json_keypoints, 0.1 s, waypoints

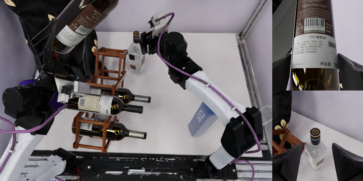R 451 -18 330, 85 52 -9, 52 -86 0, 56. L 239 169 588, 51 -59 62, 24 -59 -77, 74. Camera -120 -7 981, 45 3 -89, 2 -100 -2
{"right": {"points": [349.1, -79.9, 340.9, 431.7, 14.3, 329.4, 470.8, -50.3, 329.6]}, "left": {"points": [177.4, 240.5, 513.6, 250.6, 141.5, 551.7, 227.6, 197.0, 624.1]}}

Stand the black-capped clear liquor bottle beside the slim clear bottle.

{"right": {"points": [354.6, -71.7, 304.4, 438.0, 19.2, 280.1, 475.3, -46.2, 279.9]}, "left": {"points": [176.3, 250.5, 510.2, 251.0, 175.8, 573.2, 234.5, 210.5, 610.9]}}
